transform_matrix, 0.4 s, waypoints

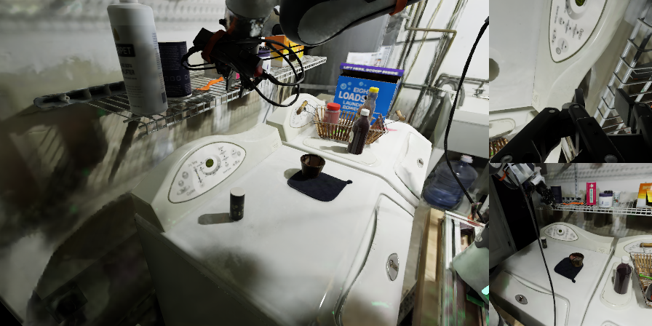R 676 165 340, 40 -33 -86, 91 23 33, 33. Camera 287 661 505, 49 -69 -53, -80 -59 3
matrix: -0.088 0.914 0.397 0.676 0.914 0.232 -0.333 0.165 -0.396 0.333 -0.856 0.340; gripper: 0.033

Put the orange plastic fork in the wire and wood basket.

matrix: -0.194 0.837 0.512 0.795 0.956 0.278 -0.092 0.080 -0.219 0.472 -0.854 0.380; gripper: 0.034
